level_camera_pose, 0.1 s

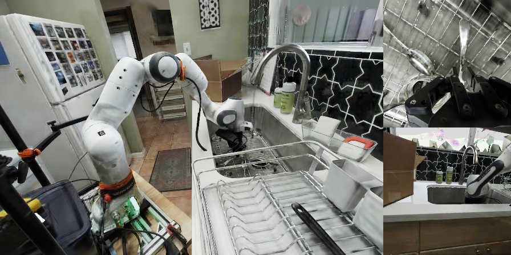R 187 615 837, -1 100 -1, -52 0 85, 23. Camera 682, -6 44 90, 99 13 0
R547654459499600499448500585023

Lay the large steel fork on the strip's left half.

R547657460499600499447500585023
